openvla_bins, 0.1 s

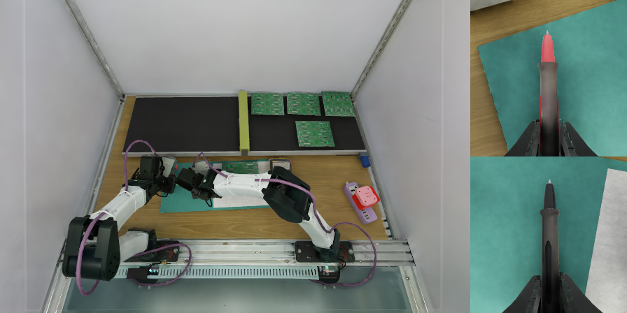R -120 111 988, -15 1 99, 97 -22 14, 12. L -255 90 1000, 16 -4 99, 96 23 -15, 12. Camera 950, 0 -51 -86

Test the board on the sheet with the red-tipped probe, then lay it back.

127 130 130 128 128 128 0 128 130 128 127 127 128 0
